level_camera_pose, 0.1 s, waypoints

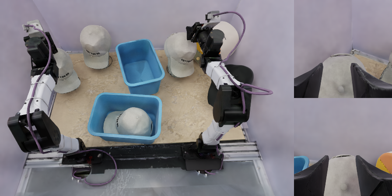R 222 536 715, -24 -15 96, 96 13 26, 46. L -498 533 604, -51 3 86, 86 10 51, 46. Camera 893, -1 87 50, 100 1 0
R555634429476485596596513526046 L375633401449503586586510551046

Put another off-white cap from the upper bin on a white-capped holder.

R556634429476485596596513526046 L376634401450503586586510550046
